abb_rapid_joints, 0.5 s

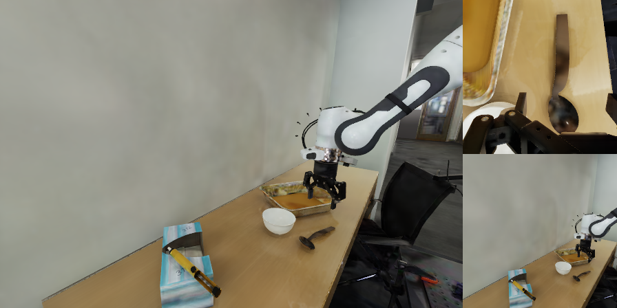R joints -18 -2 11 -141 -1 139 -75, 473 -61 132, 0 -2 -100, -92 39 -1, 89. Camera 380 676 475, 54 -81 -23, -83 -56 1
MoveAbsJ [-18.1,-1.7,10.9,-140.8,-1.0,139.3,-74.8], vmax, fine, tool0;
g_MoveTo 88.5;

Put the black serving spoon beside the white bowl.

MoveAbsJ [-18.3,-3.6,11.1,-140.5,1.6,136.6,-77.8], vmax, fine, tool0;
g_MoveTo 88.8;
